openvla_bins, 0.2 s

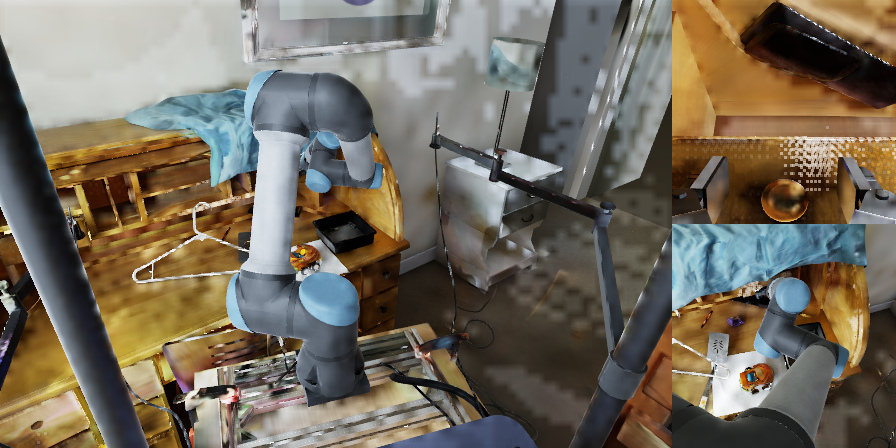R -126 -169 1498, -39 31 87, -83 28 -48, 56. Camera 816, 0 -86 -51

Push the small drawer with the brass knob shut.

130 130 128 128 128 128 167
